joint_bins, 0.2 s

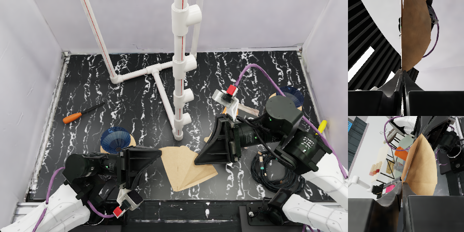R joints 45 51 59 -13 -54 44, 59 -25 394, -16 98 -6, 69 6 -72, 0. L joints -43 31 18 43 57 100, 72 77 370, -21 -94 29, 51 -35 -78, 0. Camera -171 20 976, 50 2 -86, 1 -100 -2

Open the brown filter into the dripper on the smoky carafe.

127 128 127 131 126 127 0 127 128 128 127 128 128 0
